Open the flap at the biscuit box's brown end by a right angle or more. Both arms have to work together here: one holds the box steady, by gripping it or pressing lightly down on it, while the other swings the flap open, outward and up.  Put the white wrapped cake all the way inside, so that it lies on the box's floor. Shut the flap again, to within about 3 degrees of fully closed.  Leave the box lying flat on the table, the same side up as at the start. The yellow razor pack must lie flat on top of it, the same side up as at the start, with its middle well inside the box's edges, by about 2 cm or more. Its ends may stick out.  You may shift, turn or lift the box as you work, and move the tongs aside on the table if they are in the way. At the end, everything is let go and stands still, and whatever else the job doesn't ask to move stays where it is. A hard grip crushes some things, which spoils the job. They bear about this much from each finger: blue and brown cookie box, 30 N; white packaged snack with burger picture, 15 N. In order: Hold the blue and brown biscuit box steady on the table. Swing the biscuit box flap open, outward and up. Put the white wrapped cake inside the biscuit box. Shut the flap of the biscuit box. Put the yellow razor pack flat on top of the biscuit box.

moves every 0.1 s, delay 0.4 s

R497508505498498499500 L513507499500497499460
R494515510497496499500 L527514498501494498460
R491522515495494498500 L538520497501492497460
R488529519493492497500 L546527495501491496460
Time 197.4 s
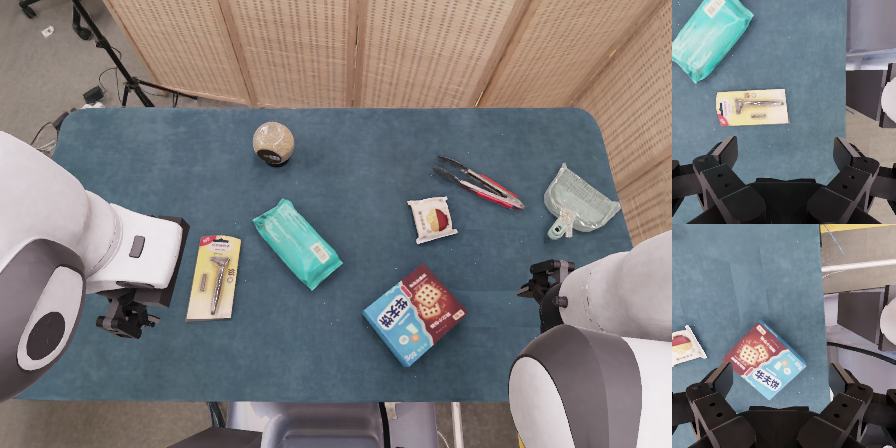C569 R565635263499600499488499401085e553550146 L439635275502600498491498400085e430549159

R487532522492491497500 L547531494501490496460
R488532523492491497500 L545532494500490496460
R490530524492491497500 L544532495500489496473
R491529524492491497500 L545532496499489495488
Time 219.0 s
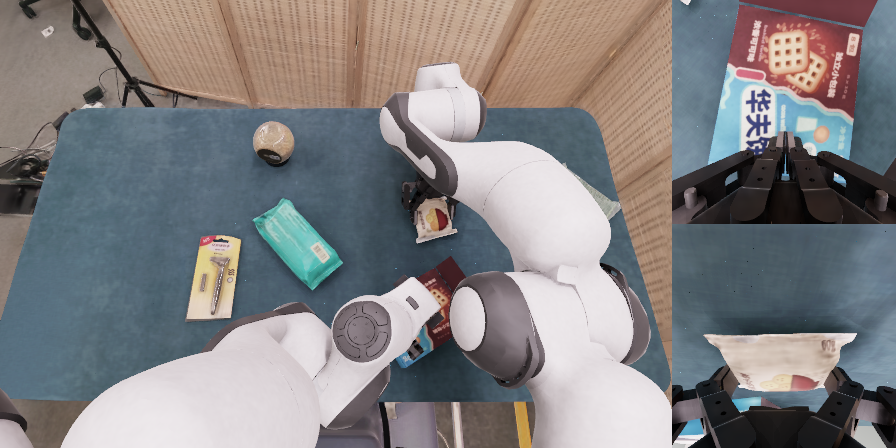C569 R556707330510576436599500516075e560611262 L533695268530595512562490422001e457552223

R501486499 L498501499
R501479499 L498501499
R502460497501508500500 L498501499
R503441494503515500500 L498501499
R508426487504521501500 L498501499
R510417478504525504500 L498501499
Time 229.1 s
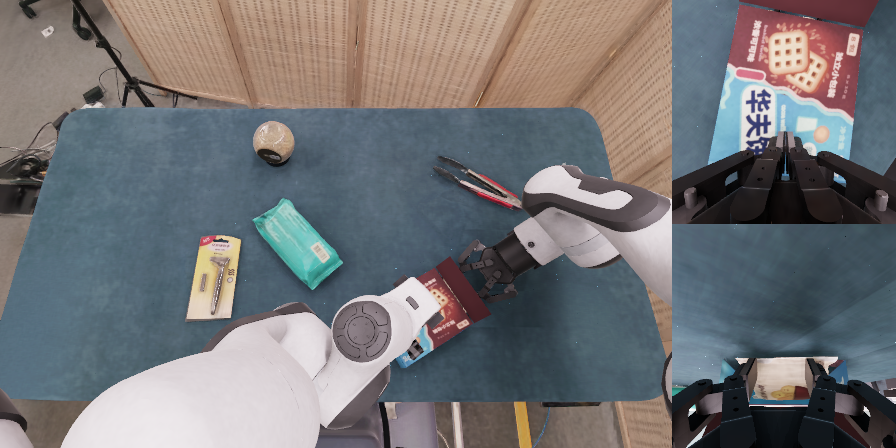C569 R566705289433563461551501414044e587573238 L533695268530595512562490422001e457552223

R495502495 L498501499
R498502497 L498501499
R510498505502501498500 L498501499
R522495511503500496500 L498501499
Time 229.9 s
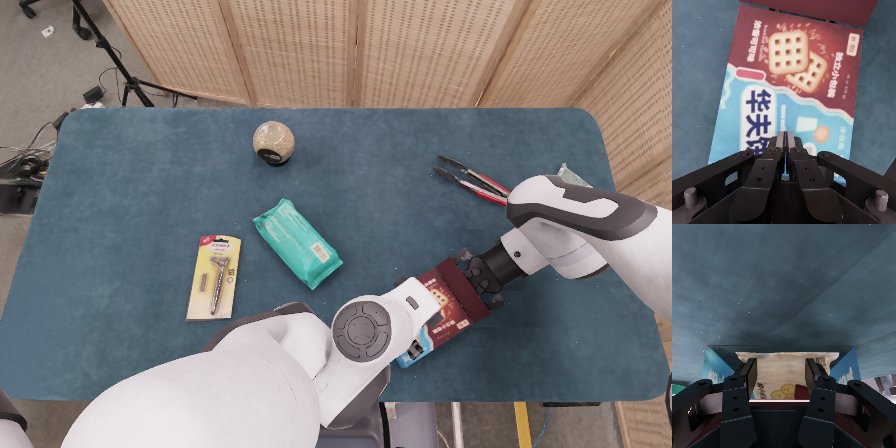C569 R560704285434564461551500414044e584569236 L533695268530595512562490422001e457552223

R521458504506498482510 L498501499
R511474495502498487500 L498501499
R506492490499498491500 L498501499
R506505490498498494500 L498501499
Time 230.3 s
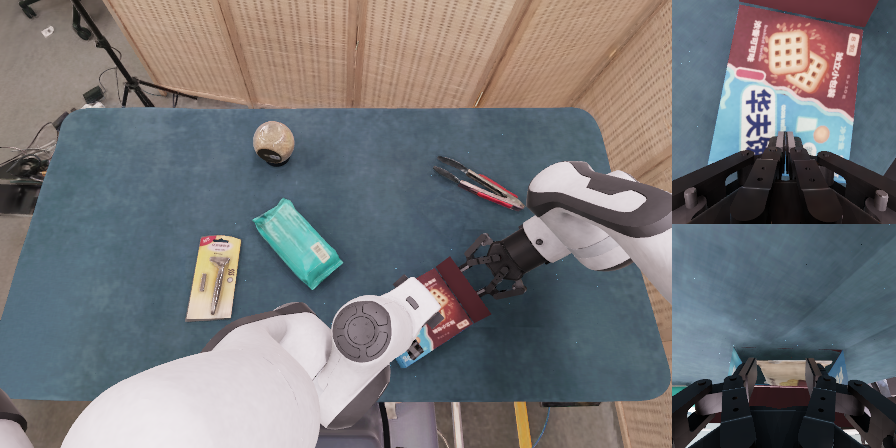C569 R571695294441575470549504413054e582564231 L533695268530595512562490422001e457552223

R508510492497498495500 L498501499
R508509494497498496500 L498501499
R507506497498499497500 L498501499
R504504500 L498501499
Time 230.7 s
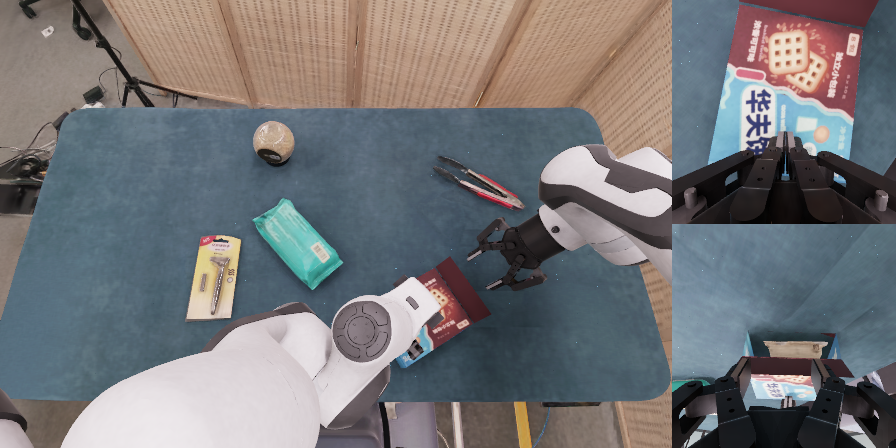C569 R572686294447580473550504414055e577557224 L533695268530595512562490422001e457552223

R503503501 L498501499
R501502501 L498501499
R501501502 L498501499
R500501502 L498501499
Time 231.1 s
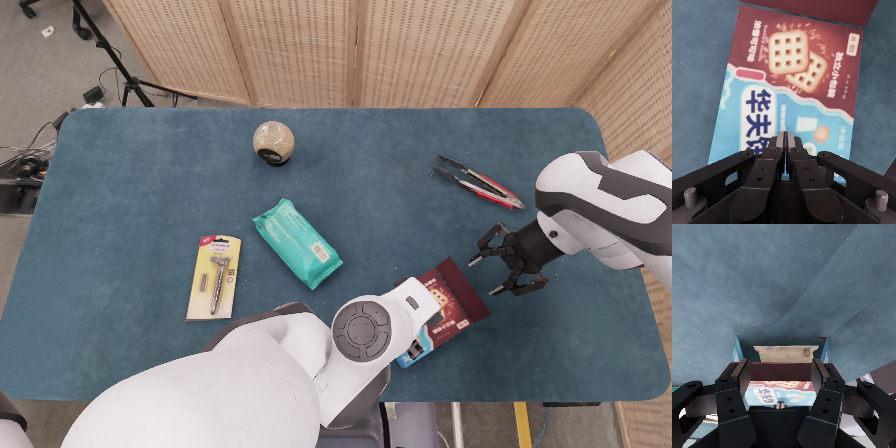C569 R574688292450581471551501414055e577557224 L533695268530595512562490422001e457552223

R501500503 L498501499
R501499503 L498501499
R501499503 L498501499
R500499502 L498501499
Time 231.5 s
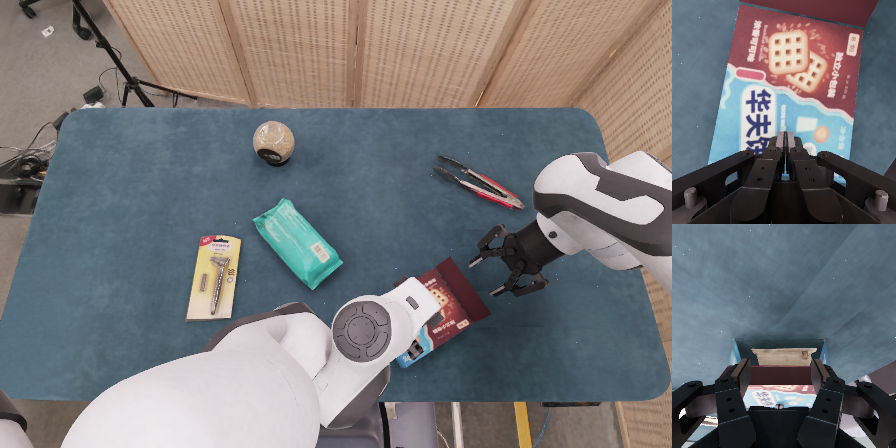C569 R574688292451582470551500414055e577557225 L533695268530595512562490422001e457552223

L498501499
L498501499
L498501499
L498501499
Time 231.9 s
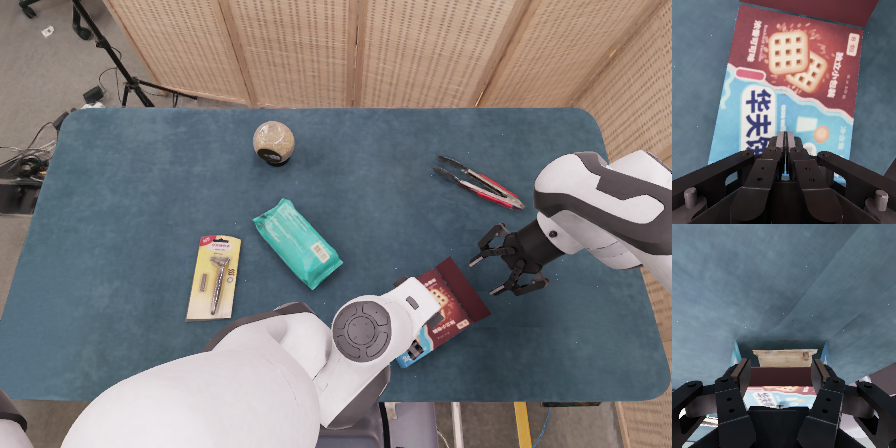C569 R574688293450582471551500414055e578557225 L533695268530595512562490422001e457552223

L498501499
L498501499
R492488494502500496500 L498501499
R484476490504500492500 L498501499
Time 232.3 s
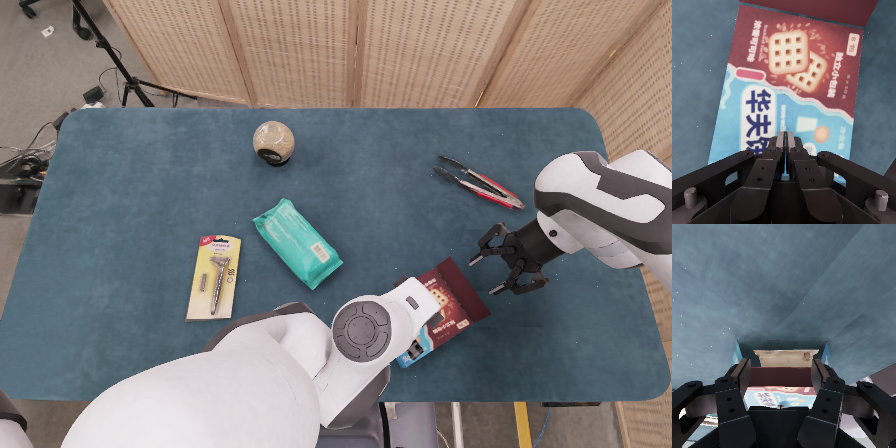C569 R574688293450582471551500414055e577557224 L533695268530595512562490422001e457552223

R484475489505500491500 L498501499
R475477480506500489500 L498501499
R468483472507500487500 L498501499
R470499471506500489500 L498501499
R475511473505500492500 L498501499
R491518482503500495500 L498501499
R505520492503501498500 L498501499
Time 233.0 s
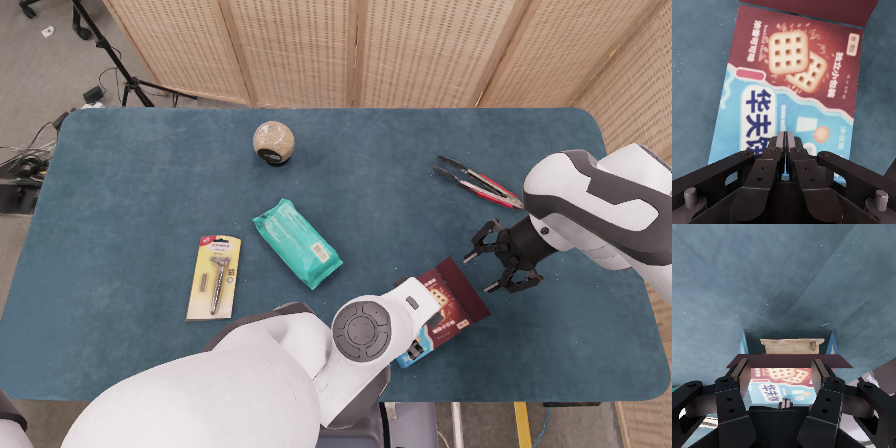C569 R569684293455585473551500414055e574554221 L533695268530595512562490422001e457552223

R516517503502502499500 L498501499
R523516509 L498501499
R525522512 L498501499
R525528514 L498501499
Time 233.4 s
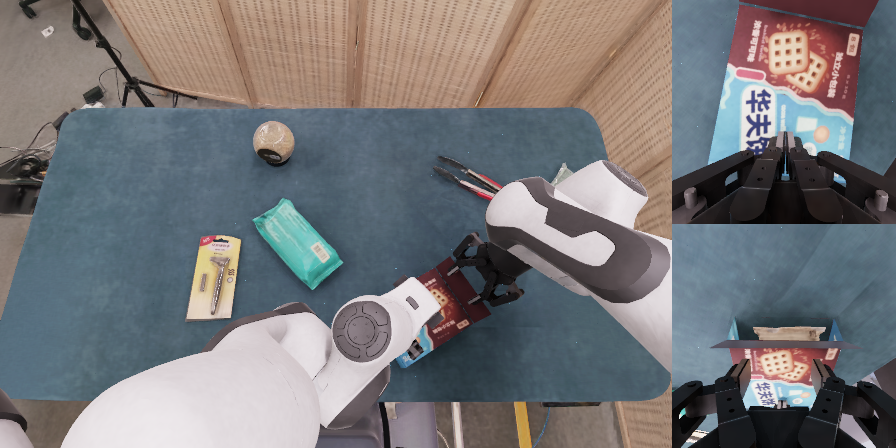C569 R563687287462589475552499415055e569550216 L533695268530595512562490422001e457552223

R517535510 L498501499
R509540505 L498501499
R497536498 L498501499
R489529492 L498501499
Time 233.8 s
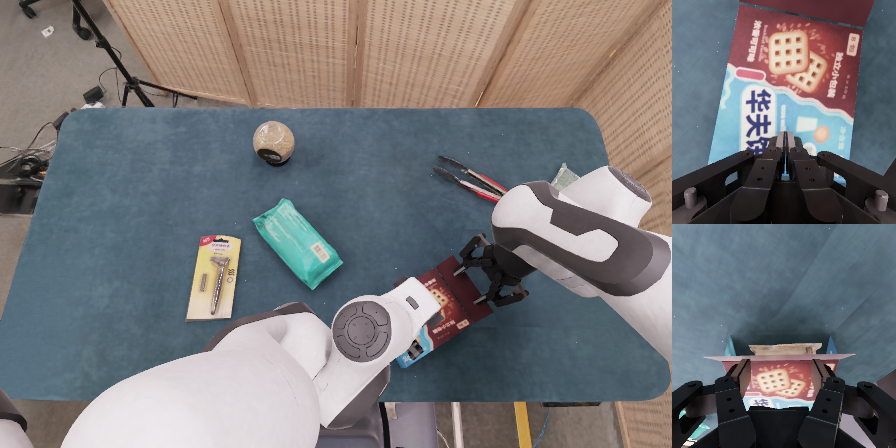C569 R568691289462589477550499413055e571553220 L533695268530595512562490422001e457552223

R484518490502498500500 L498501499
R480509488503498499500 L498501499
R481503488503498499500 L498501499
R482499488 L498501499
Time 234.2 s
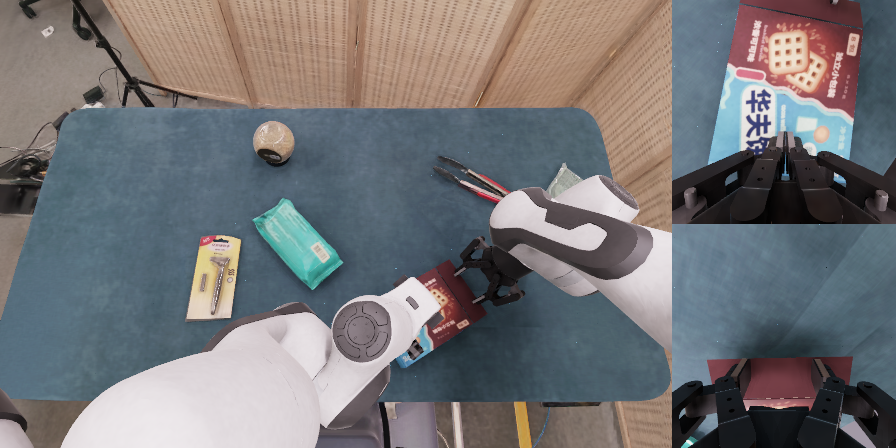C569 R569701290461589476550499413055e575557226 L533695268530595512562490422001e457552223

R487497490 L498501499
R491495491 L498501499
R492495491 L498501499
R492495491 L498501499
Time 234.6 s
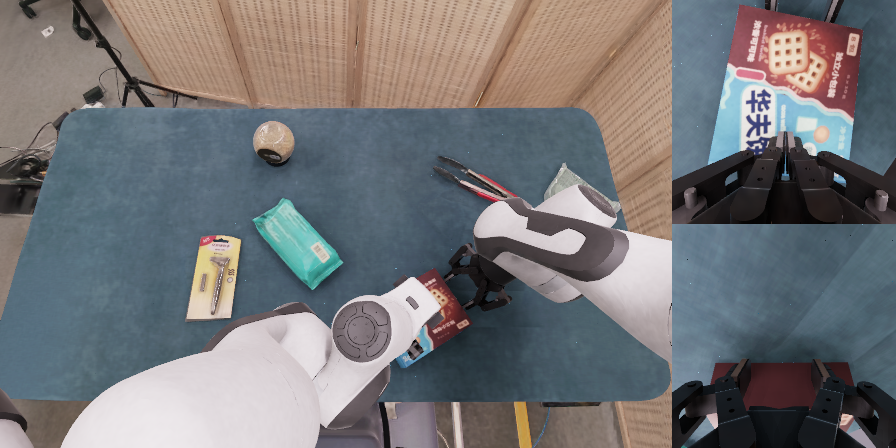C569 R564705288462589475552498415055e575558228 L533695268530595512562490422001e457552223

R492495491 L498490499
R493494491 L498479499
R499490495 L485471503499498501499
R505486498 L474463506498496501499
R514485504 L466457510500495501499
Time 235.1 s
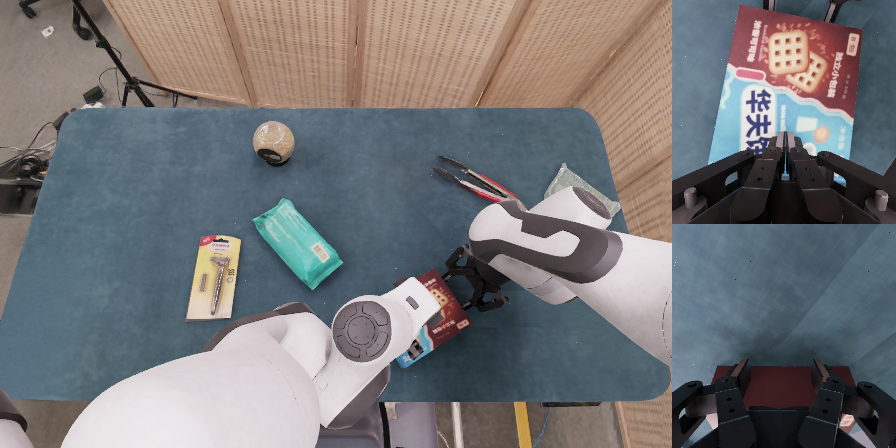C569 R564705288462589476552499415055e574558228 L533695268530595512562490422001e457551223

R522476510500500502500 L457459511500494502499
R528468513 L449465510501492504499
R531461517499500503500 L444471507500491505499
R533457519499500503530 L443477505500491505499
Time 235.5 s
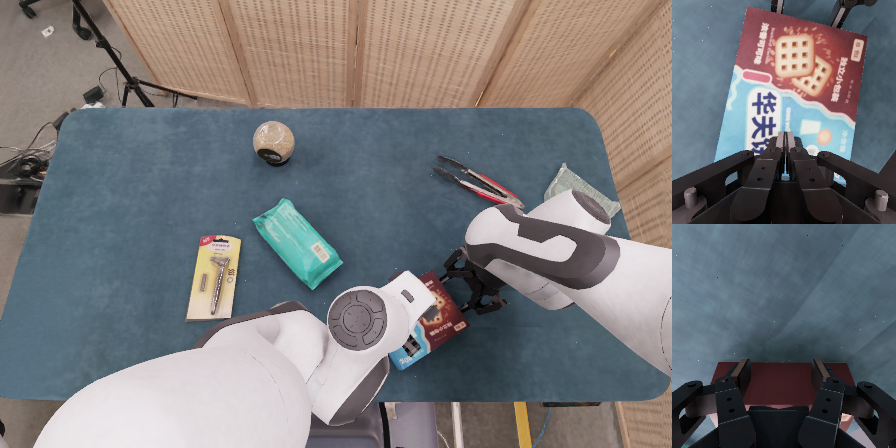C569 R563703287463590477551500414055e573556225 L530692270530595508565486425001e454550221

R535457519499499504530 L442480506500490504499
R536458518498499503529 L442482507500490504499
R534466514498498503516 L443483508500490504499
R531473512498498502500 L444484508500490504499
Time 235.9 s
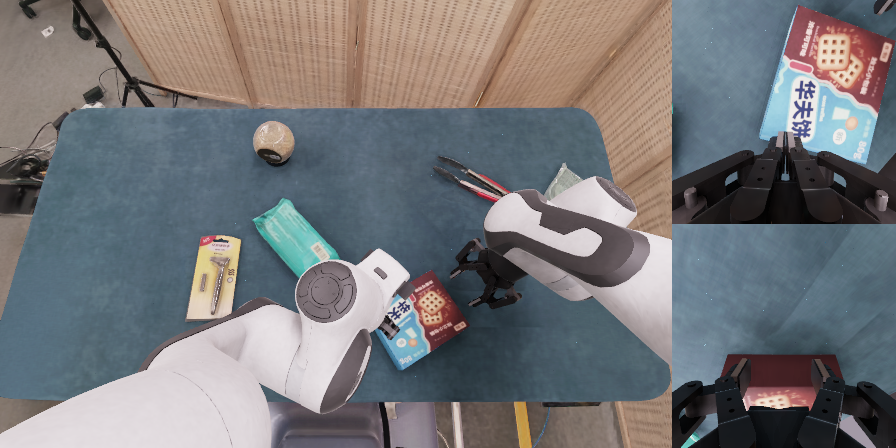C569 R567695289461589477551500414055e572554222 L519687274527596507571486431001e449546215

R529479509497498502500 L445484508500490503499
R524487505497498501500 L445485507500490504533
R521494502498498500500 L445486507500490504533
R519499501498498499500 L446486507500490504532
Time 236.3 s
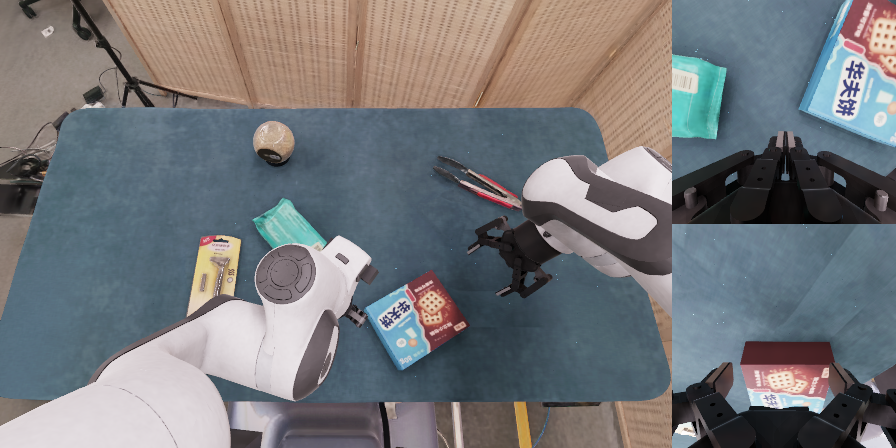C569 R573683294457587477550502413085e572552219 L504687278522597506579486440001e446545210

R517502499498497499500 L446487507500490505519
R517502499498497499500 L446487507500490505506
R517502499498497499500 L446488507500490505500
R515502501 L447489507500489506500
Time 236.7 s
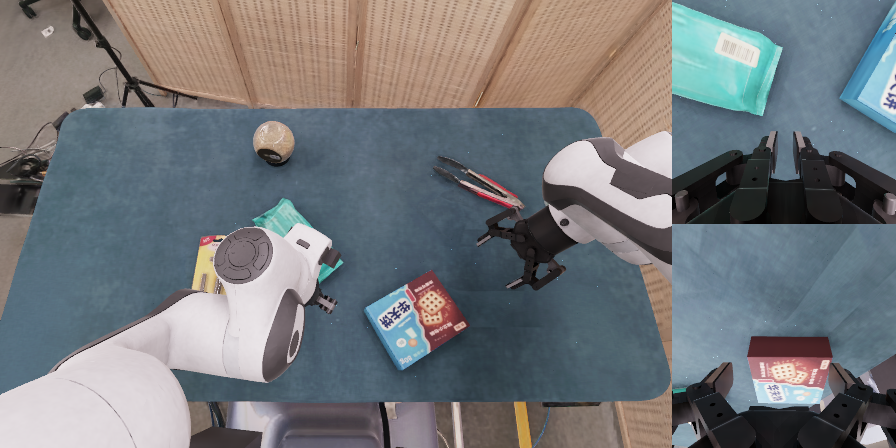C569 R576678296455586477549502413085e573552219 L487687282518598505586486452028e443544209

R511503502 L448489506500489506500
R506504503 L449490506500488506500
R502504502 L450491507500489505500
R499503502 L451493507500489505500
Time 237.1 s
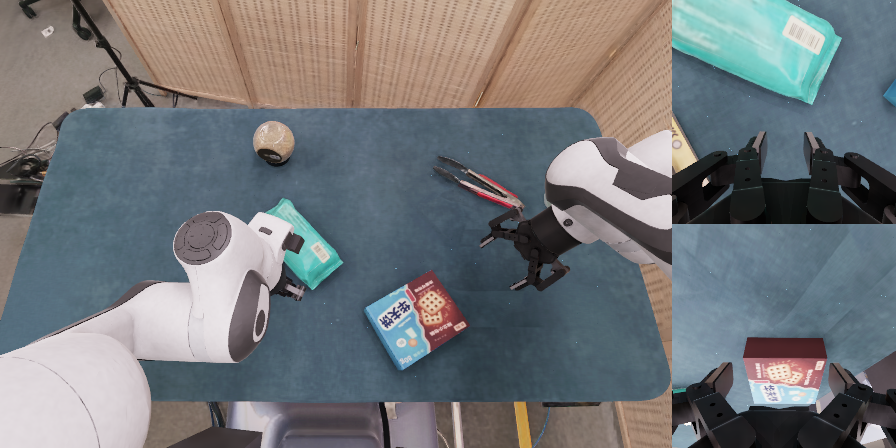C569 R578678295457587475551501414085e573552219 L474688286515599504591488460034e441544209

R498501501 L455494507500489505500
R498499500 L468494505500492504500
R498498500 L474496505500492503500
R498498499 L480496505500492503500
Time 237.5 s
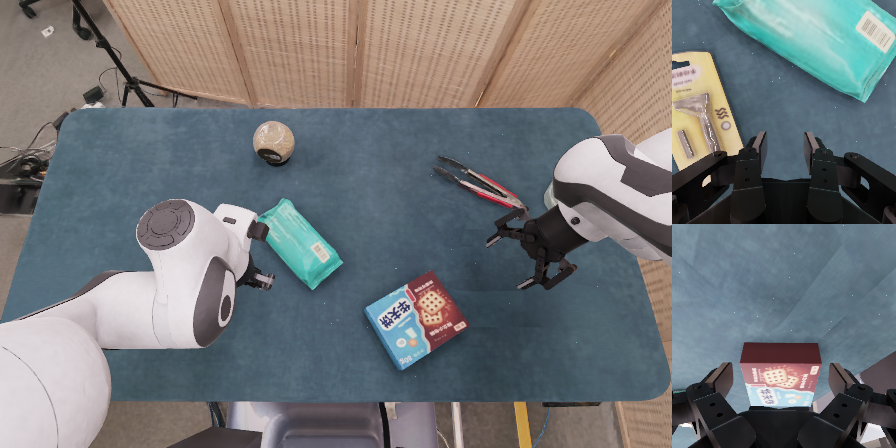C569 R580679296457586474551500414085e575553220 L459689290510599503595491471034e438544210

R498498499 L481496506500492503500
R498498499 L484495508500493503500
R499498499 L486494509501494502500
R499498499 L489494508501494502500
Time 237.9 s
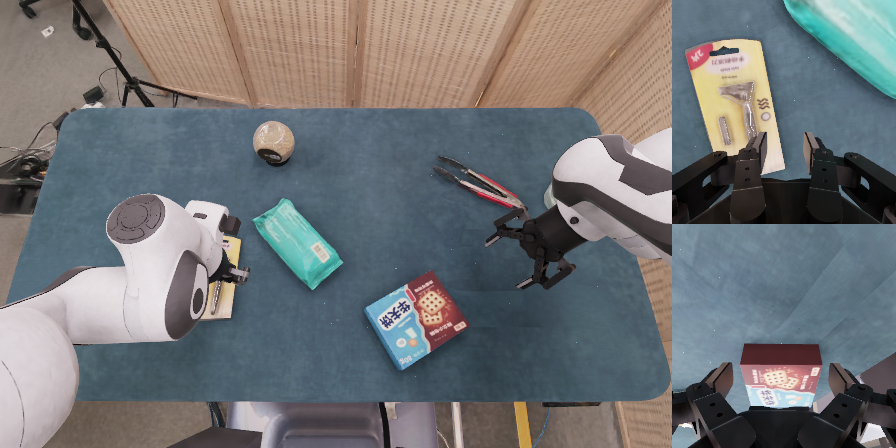C569 R580679296456586474552500414085e575554221 L447690291506600502598495481034e436544212

R499498499 L491494508501493503500
R499498499 L492495507501493503500
R500498499 L492495508501492503500
R500498499 L492495508501493503500
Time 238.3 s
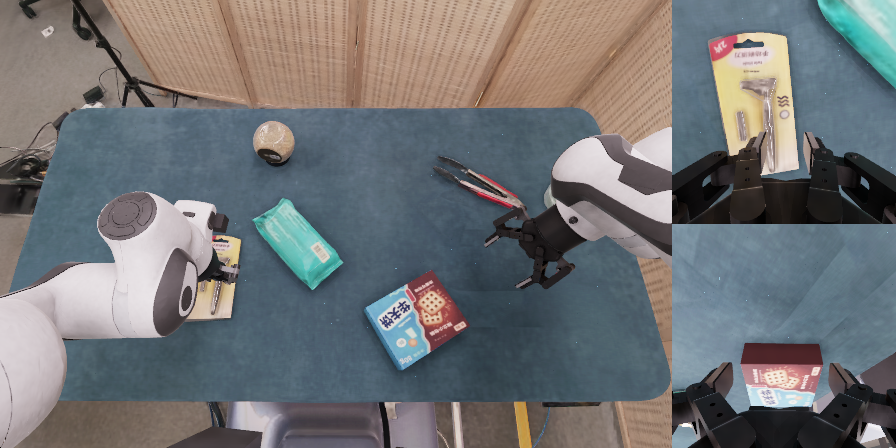C569 R580679296456586474552500414085e575554221 L442691292504600502599497486034e434544214

R500498499 L494493507501495502500
L497492507501497501500
L499491506
R500500498 L500490505
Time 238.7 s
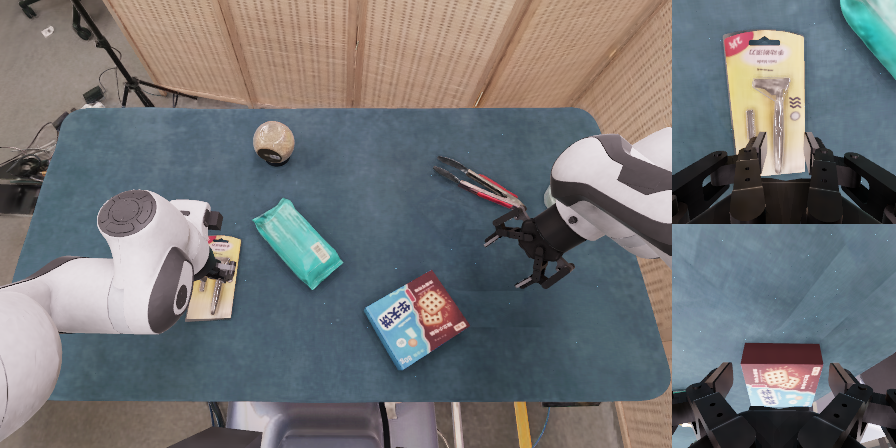C569 R580679296456586474552500415085e575554221 L439692292501600501600499493034e433545215

R500501497 L500489505
R500501497 L500489504
R500501498 L500490503
L500491501
